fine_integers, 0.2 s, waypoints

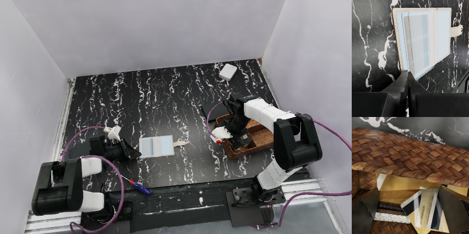R 252 -264 45, -11 17 -98, 90 43 -3, 85. L 239 181 17, 48 -68 -54, -9 -66 75, 0. Camera -143 26 891, 54 -4 -84, -10 -99 -2
25247,-26424,4495,-15719,-24963,-1269,8539,23920,18074,1735,22083,1576,6237,0

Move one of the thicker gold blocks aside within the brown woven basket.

26207,-25726,9474,-15770,-25271,-1684,7938,23483,18466,771,22538,1948,5993,0
